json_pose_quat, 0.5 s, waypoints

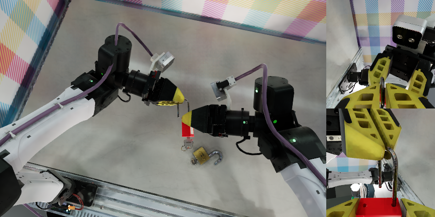R 261 -23 258, -8 93 -36, 18 -34 -92, 38. L 309 11 253, -9 -99 -13, -4 -13 99, 4. Camera 142 16 748, 26 6 -96, 23 -97 1
{"right": {"position": [0.261, -0.023, 0.258], "rotation": [0.567, -0.818, -0.099, -0.020], "gripper": 0.038}, "left": {"position": [0.309, 0.011, 0.253], "rotation": [0.660, 0.750, -0.047, -0.021], "gripper": 0.004}}

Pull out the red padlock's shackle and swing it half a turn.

{"right": {"position": [0.256, -0.024, 0.278], "rotation": [0.674, -0.731, -0.108, -0.001], "gripper": 0.000}, "left": {"position": [0.310, 0.017, 0.273], "rotation": [0.757, 0.645, -0.102, 0.023], "gripper": 0.000}}
